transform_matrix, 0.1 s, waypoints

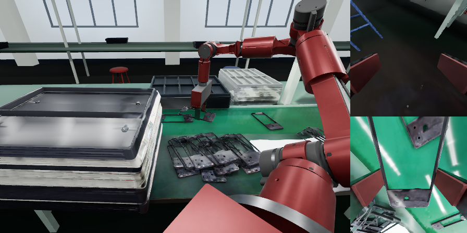R 452 -652 63, 2 -4 -100, 26 -96 4, 77. L 575 406 -357, 75 -2 -66, -2 -100 1, 91. Base. Head -48 30. Camera 67 -39 456, 58 -64 -50, -74 -67 0
right matrix: 0.965 0.262 0.019 0.452 0.263 -0.964 -0.037 -0.652 0.008 0.041 -0.999 0.063; gripper: 0.077
left matrix: 0.658 -0.017 0.753 0.575 -0.007 -1.000 -0.016 0.406 0.753 0.005 -0.658 -0.357; gripper: 0.091
base: 0.000 0.000 0.000
head: -0.838 0.523

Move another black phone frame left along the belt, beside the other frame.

right matrix: 0.828 0.560 0.005 0.484 0.560 -0.828 -0.011 -0.601 -0.002 0.012 -1.000 0.045; gripper: 0.065
left matrix: 0.658 -0.017 0.753 0.575 -0.005 -1.000 -0.018 0.406 0.753 0.008 -0.658 -0.358
base: 0.000 0.000 0.001
head: -0.834 0.521
